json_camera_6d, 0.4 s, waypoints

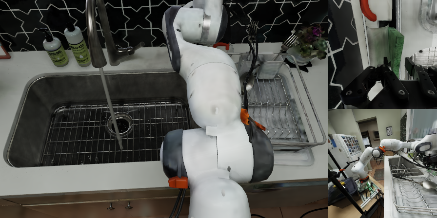R 133 -240 950, 1 31 95, -4 95 -30, 40. Camera 1009, 0 -53 -85
{"arm": {"position": [0.133, -0.240, 0.950], "rotation": [0.999, 0.040, -0.021, -0.044, 0.951, -0.305], "gripper": 0.040}}

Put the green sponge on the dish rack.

{"arm": {"position": [0.134, -0.240, 0.950], "rotation": [0.999, 0.037, -0.011, -0.039, 0.951, -0.308], "gripper": 0.040}}
